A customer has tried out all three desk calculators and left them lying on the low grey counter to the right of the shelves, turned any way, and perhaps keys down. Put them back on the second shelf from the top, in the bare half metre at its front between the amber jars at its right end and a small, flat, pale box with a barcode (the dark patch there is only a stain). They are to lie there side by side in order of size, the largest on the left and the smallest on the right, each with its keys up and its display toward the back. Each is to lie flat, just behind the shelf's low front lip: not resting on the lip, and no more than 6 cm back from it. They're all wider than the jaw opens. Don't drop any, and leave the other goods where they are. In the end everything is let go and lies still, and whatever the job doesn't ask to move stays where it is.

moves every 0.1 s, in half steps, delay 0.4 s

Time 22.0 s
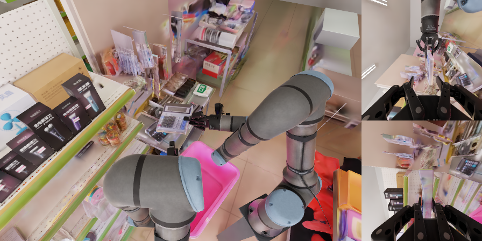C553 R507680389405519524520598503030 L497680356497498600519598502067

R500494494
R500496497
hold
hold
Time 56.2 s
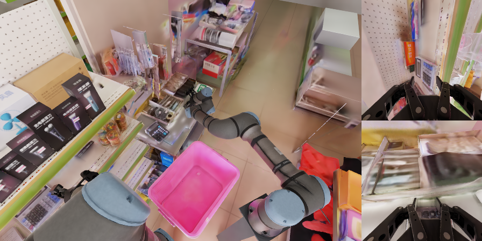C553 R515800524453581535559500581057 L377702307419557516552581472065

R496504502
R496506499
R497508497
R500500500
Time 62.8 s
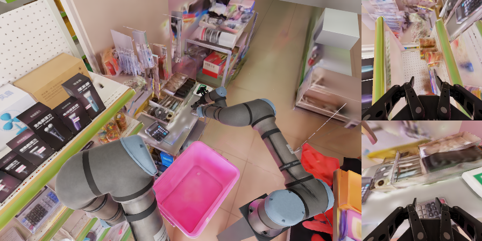C553 R531786511442576530562518576057 L422698362437520575505598479065

R515486495492514512500 L545496528509516505500
R513488495493512510500 L538498524507514504500
R513488495492512512500 L539498523507514504500
R513488495492512512500 L539498520507514504500
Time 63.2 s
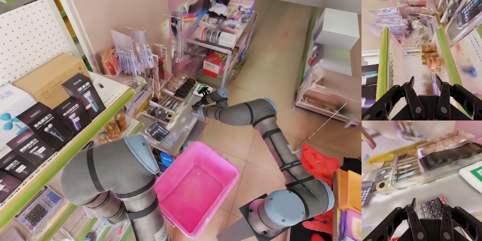C553 R533786510440574530565523572062 L427698365442516580502598482065

R514486497492514512500 L543498518507516504500
R515486495492514512500 L546498518509516502500
R515486495492514512500 L547498519510516504500
R515486495491514513500 L549498521510516504500
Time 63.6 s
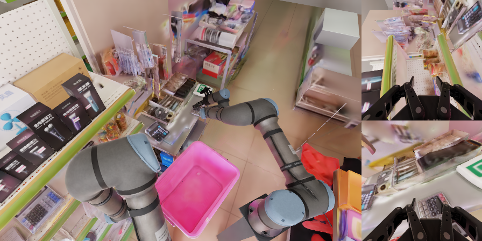C553 R534785509439573531568528568062 L431698368446512583499599485065

R511488497493512510500 L539498517507514504500
R511488497492512512505 L542498514507514504500
R513488495492512512505 L541498511507514501500
R513488495492512512505 L544498511509514502500
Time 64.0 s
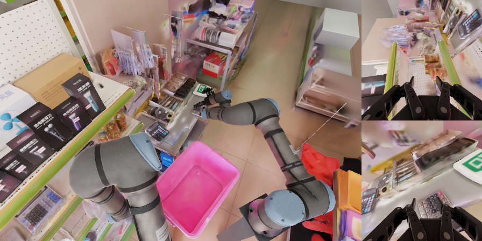C553 R537785508437571532570534562062 L437697370452508587497599489065

R515488495492512512505 L547498511509516502500
R515488495491514513500 L550496511509516502500
R515486495491514513500 L550496511509516502500
R513488495492512512500 L541498508507514501500
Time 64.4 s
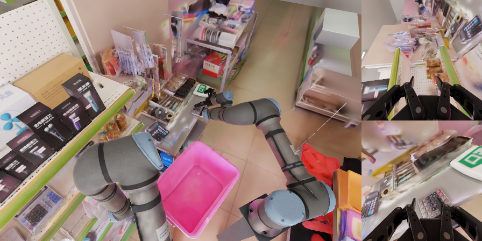C553 R538784507436569533572539557066 L441697372457505590495600492065

R513488495492510512500 L543498507507514501500
R513488495492510512500 L544498505507514501500
R515488495492512512500 L547498502510514501500
R515488495491512513500 L550498502510514501500
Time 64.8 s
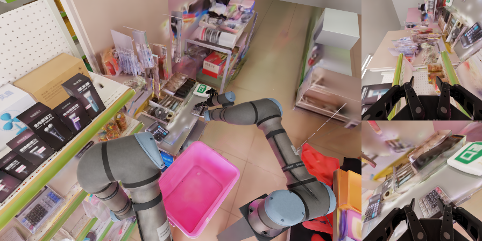C553 R540784507434567534573545552067 L447696373463501593494600496065

R517488494491514513500 L550498502510516501500
R517488494489514512500 L552498502510516501500
R513490495492510509500 L540498501507512501500
R511490497492510509505 L541498500507512501500
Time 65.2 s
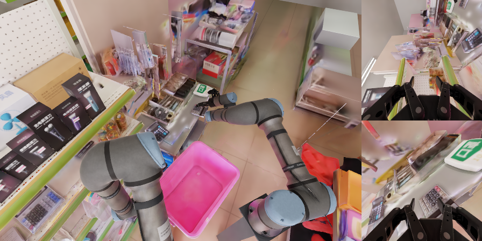C553 R542783506433565535573550547067 L452696373468498595493600500065

R511488497493510510505 L542498498507512501500
R511488497492510512505 L545498498508514500500
R513488495491510513505 L548498495508514500500
R515488495491512513500 L551498495508516500500
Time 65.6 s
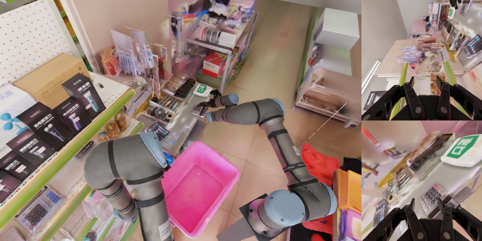C553 R544783505432564536573555541067 L458696374474494596493600504065

R514490494491512513500 L551498495508516500500
R514494494491510510500 L548498495508514500500
R514494494491510510500 L549498494508514500500
R515496492489510512500 L548498492508514500500
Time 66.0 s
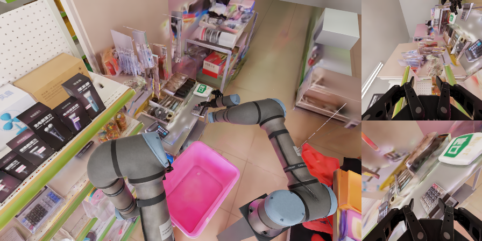C553 R546782505430562537572560536072 L463695373479491597493599508065

R515494492489510512500 L549498491508514500500
R515494492489510512500 L549498491508514500500
R515496492489510512500 L551498489508514500500
R515496492489510512500 L552498491508514500500
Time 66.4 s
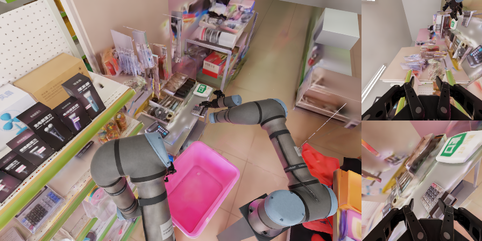C553 R547781504429560537571564530072 L469695373485487598493599512065

R514496494491510513500 L551498489508514500500
R514496494491510513505 L551498489508516500500
R514496494491510513505 L551498489508516500500
R515496492489510512505 L551498489508516500500
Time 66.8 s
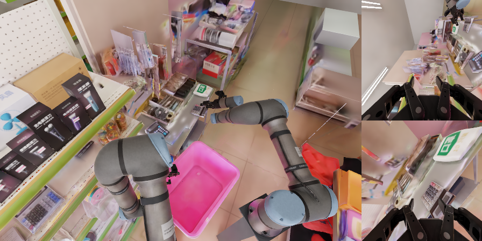C553 R549781503428558538569569524072 L475695371490484598494599516065

R515496492489510512505 L552498491508514500500
R514496491489510512500 L552498491508514497500
R514496491489510512500 L552498491508514497500
R512496492489510512500 L551498489508514497500
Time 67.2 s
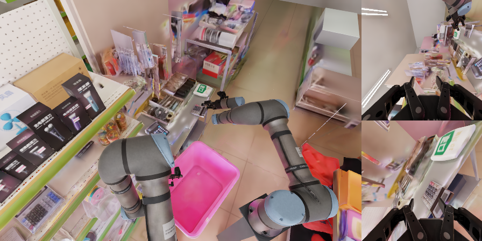C553 R551780502427556539566573519076 L481694370497480598495598519065

R514498494488512513500 L551498489507516498500
R514500494486512515500 L551498489507516498500
R515502492488512516500 L551498489508516500500
R515502492487512518500 L551498489510514498500
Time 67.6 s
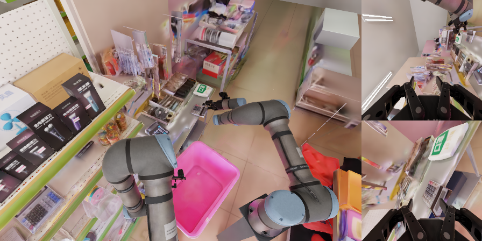C553 R553780501426554540563577513077 L487694369502477597497597523065

R515502492487512518500 L552498488510514498500
R513500495489510515500 L545498490507512498500
R510504498491508513500 L545498490507512498500
R507508498491508513500 L545498490506514497500
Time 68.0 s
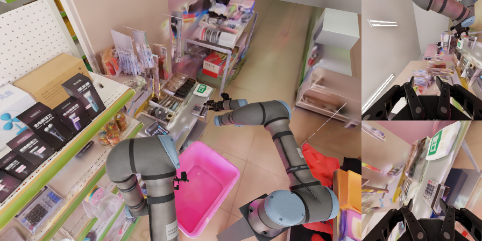C553 R555780501425552541559581506077 L492694368508474596499596526065

R506510500491508513500 L546498491507514495500
R504512498491508513500 L548498490508514497500
R504514498491508513500 L551498489508516497500
R504514498492506512500 L551498489508516497500
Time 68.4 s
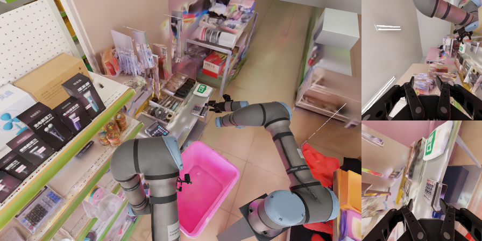C553 R557781500424549541554584499077 L498693367513470595501595530065

R504514498492506512500 L551498489508516497500
R504512498492506512500 L548498490507514498500
R503516500492506512500 L545498490506512497500
R500518500493506510500 L541498491506512497500
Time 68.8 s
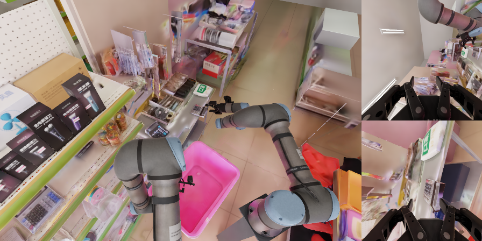C553 R557783500422547542549587494077 L504693365518467593505594533065

R499520501493504510500 L538500491506510497500
R497520503495504509500 L534500493506510497500
R497518503495504509500 L531500493504510498500
R497518503495504509500 L528500493504508498500
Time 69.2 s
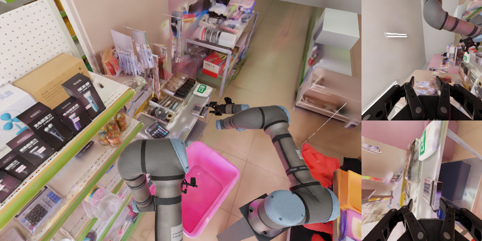C553 R558785499421545543545589490077 L509693364523464591508593535065

R497516503496504507500 L524500495504508498500
R497514503496502507500 L521500495503506497500
R496512502497502506500 L520500496503506497500
R496510502497502506500 L518500495501506499500
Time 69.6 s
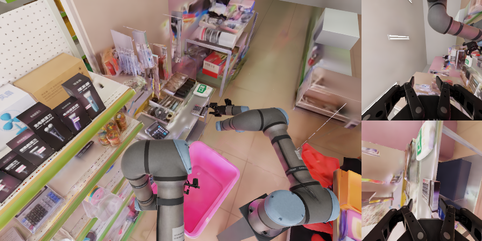C553 R558788499421543543542590487077 L513692363526462589510592537065

R497510500 L517500496
R499508501496502504500 L517500496501504499500
R499508501 L514500497
R499506501 L513500498501504499500
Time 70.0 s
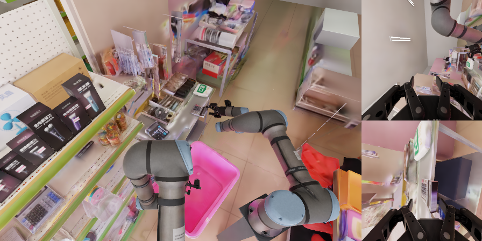C553 R557790500420542543539591485077 L515692363528461588512592538065

R499506501499502504500 L510500498
R499504501 L510500498
R499504501 L510500498503504500500
R499504501 L510500498
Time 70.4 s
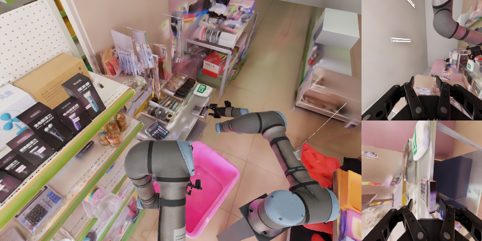C553 R557791500420541544538591484077 L517692362529460587513592538065

R499504501497500503500 L510500498
R497504503 L510500498
R497504503 L510502498501504499500
R496504502497500503500 L510502498
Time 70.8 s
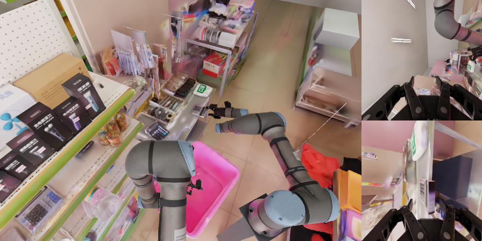C553 R557792500420540544537591483077 L518692362530459586513591539065

R497504500 L510502498
R497504500499502504500 L510500498
L508500497
L506500497
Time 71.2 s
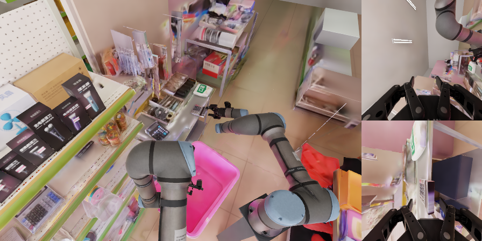C553 R557793500419540544536592483077 L519692362531459586514591539065

hold
hold
hold
hold
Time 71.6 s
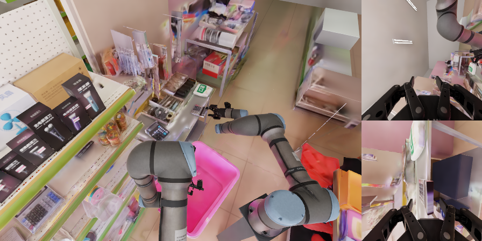C553 R557793500419539544535592482077 L520692362532458585514591539065

hold
hold
hold
hold
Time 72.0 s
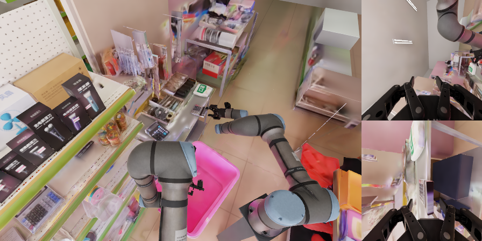C553 R557793500419539544534592482077 L520692362532458585515591539065

R489502506
R481504512
R471506517
R466510523
R461510524
R461510524
R460510523499500499500
R459512524
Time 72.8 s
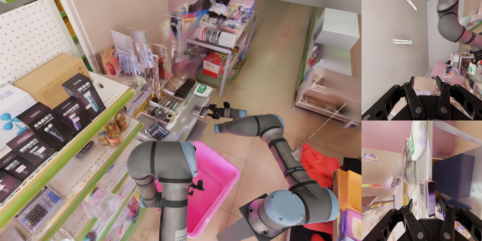C553 R554793501419539544534592482077 L521692362532458585515591539065

R459512524
R478506515499500499479
R496500504500500500479
R510490495500500500462
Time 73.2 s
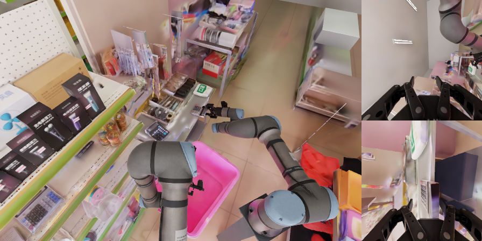C553 R550794504419539544534592482077 L521692362532458585515591539065

R518484492500500500462
R517478494500500500460
R513472498500500500467
R506472500500500500461
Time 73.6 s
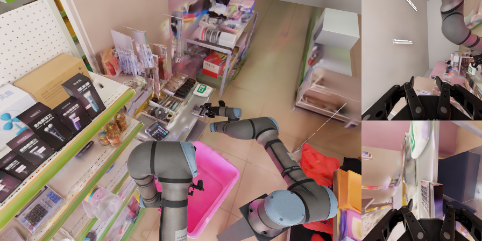C553 R547795506419539544535592481064 L521692362532458585515591539065

R503474503500500500466
R500474503501500499473
R500474503501500499474
R506438500501500499474
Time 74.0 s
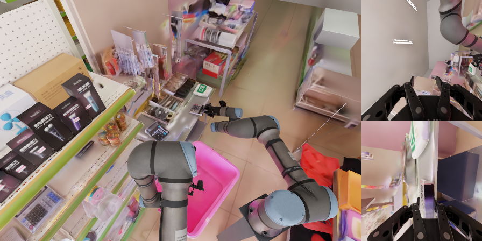C553 R548793505419540543535592481028 L521692362532458585515591539065

R510404498500500500474
R515372492500498497490
R519350488498496496490
R523342478495488490490
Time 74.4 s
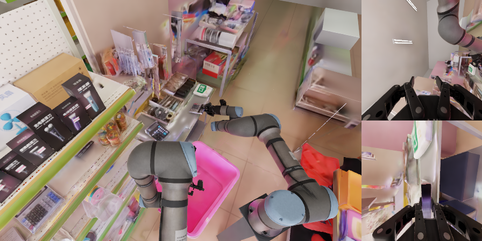C553 R548790505419540543535592481026 L521692362532458585515591539065

R527338468492480482490
R530342459491472475490
R532344453487466469490
R533348446487464467490
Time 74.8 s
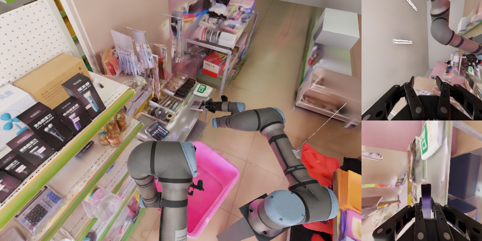C553 R550775504419541542536591481026 L521692362532458585515591539065

R533348443487462464490
R536350441489460462490
R536350441490460461490
R529386454492468471490
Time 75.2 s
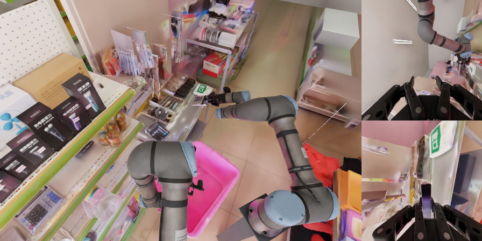C553 R553757500420552530548586482026 L521692362532458585515591539065

R521422465495478479490
R512454478497488489490
R507476487500494494490
R503486494
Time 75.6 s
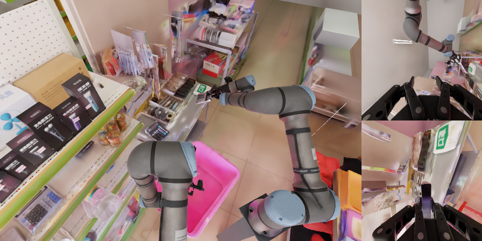C553 R557740493425565515563576487026 L521692362532458585515591539065

R503492497
R501496499
hold
hold
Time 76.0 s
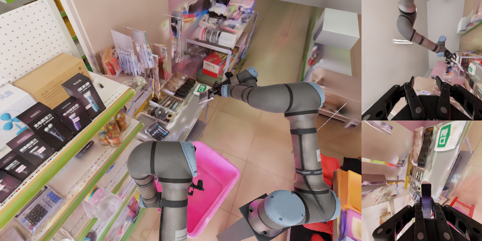C553 R558734491428568510567573490026 L521692362532458585515591539065

hold
hold
hold
R497500497
